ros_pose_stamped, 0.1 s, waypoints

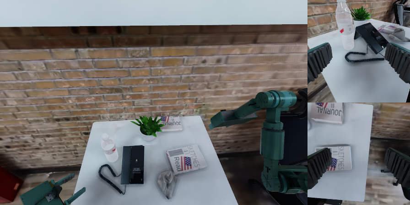R 518 -331 266, 38 7 -92, 18 -98 0, 80. L 280 321 166, 73 -59 -35, -63 -77 0, 80. Base. Head 0 43. Camera 58 0 845, 73 -1 -68, 0 -100 1
right_pose: {position: {x: 0.5178, y: -0.3314, z: 0.2658}, orientation: {x: -0.977, y: -0.089, z: -0.195, w: 0.017}}
right_gripper: {position: 0.0800}
left_pose: {position: {x: 0.2803, y: 0.3215, z: 0.1656}, orientation: {x: 0.773, y: -0.275, z: 0.539, w: 0.193}}
left_gripper: {position: 0.0800}
base: {forward: 0.0000, left: 0.0000, turn_left: 0.000}
head: {pan: 0.000, tilt: 0.750}

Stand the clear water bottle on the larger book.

right_pose: {position: {x: 0.5174, y: -0.3311, z: 0.2670}, orientation: {x: -0.977, y: -0.091, z: -0.194, w: 0.018}}
left_pose: {position: {x: 0.2804, y: 0.3217, z: 0.1661}, orientation: {x: 0.772, y: -0.273, z: 0.539, w: 0.196}}
base: {forward: 0.0151, left: -0.0011, turn_left: -0.003}
